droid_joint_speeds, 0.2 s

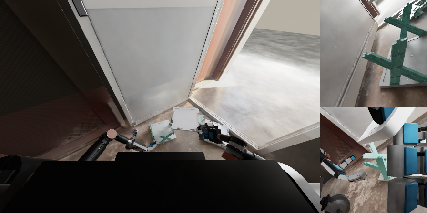R joints 106 -70 39 91 -1 -63 -38, 483 -309 261, 6 100 -3, 0 3 100, 0, tips -97 -74 130, -85 -89 119, -50 -86 89, -26 -102 86. L joints -96 -86 -76 70 -50 -78 6, 471 170 160, 97 -18 -14, -22 -94 -27, 144, tips -104 36 147, -156 204 128, -127 222 126, -94 234 127. Torso joints 11. Base. Camera 130 -2 958, 66 0 -75, 0 -100 -1

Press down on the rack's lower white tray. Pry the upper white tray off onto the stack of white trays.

[-0.51, 0.15, 0.31, -0.03, -0.42, 0.24, 0.46, 1.00, 0.000, 0.000, 0.000, 0.000, 0.000, 0.000, 0.000, 0.000, 0.000, 0.000, 0.000, 0.000, 0.11, 0.13, 0.01, 0.31, -0.07, -0.12, -0.12, 0.00, 0.000, 0.000, 0.000, 0.000, 0.000, 0.000, 0.000, 0.000, 0.000, 0.000, 0.000, 0.000, 0.000, 0.000, 0.000, 0.00]
